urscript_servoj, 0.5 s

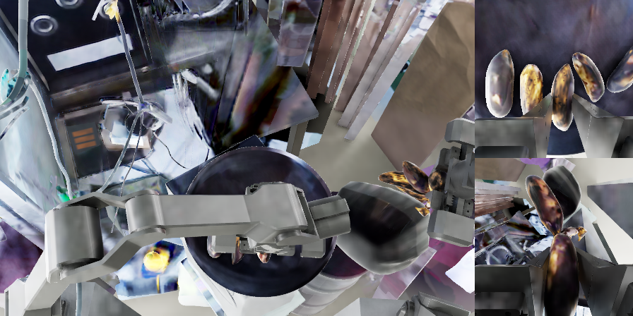R joints -16 67 56 -65 -12 87, 228 -335 146, 28 14 -95, -94 22 -24, 26. L joints -73 122 92 -60 -13 -73, 155 -63 35, 21 6 -98, 2 -100 -6, 21. Camera -81 -28 810, 46 3 -89, 6 -100 0
servoj([-0.2794, 1.1774, 0.9848, -1.1414, -0.2135, 1.5244]) # right
rq_move(179) # right
servoj([-1.2699, 2.1321, 1.6018, -1.0390, -0.2232, -1.2794]) # left
rq_move(193) # left

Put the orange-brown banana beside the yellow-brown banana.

rq_move(185) # right
servoj([-1.2699, 2.1544, 1.5600, -0.9750, -0.2232, -1.2798]) # left
rq_move(158) # left
